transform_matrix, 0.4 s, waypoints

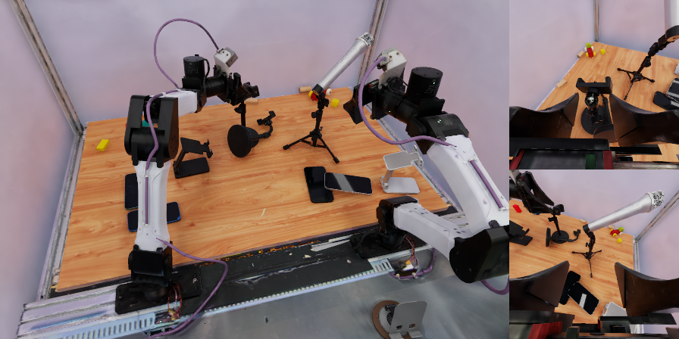R 251 -279 305, 96 22 -14, 25 -96 16, 86. L 519 -16 213, 41 -90 -14, -91 -41 -3, 58. Camera -403 163 779, 69 -16 -70, -23 -97 0
right matrix: 0.096 0.245 0.965 0.251 0.186 -0.957 0.224 -0.279 0.978 0.157 -0.138 0.305; gripper: 0.086
left matrix: 0.028 -0.912 0.409 0.519 -0.137 -0.409 -0.902 -0.016 0.990 -0.031 -0.136 0.213; gripper: 0.058

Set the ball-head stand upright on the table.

right matrix: 0.096 0.245 0.965 0.251 0.186 -0.957 0.225 -0.279 0.978 0.157 -0.137 0.305
left matrix: 0.073 -0.905 0.419 0.525 -0.156 -0.425 -0.891 -0.016 0.985 -0.001 -0.172 0.190
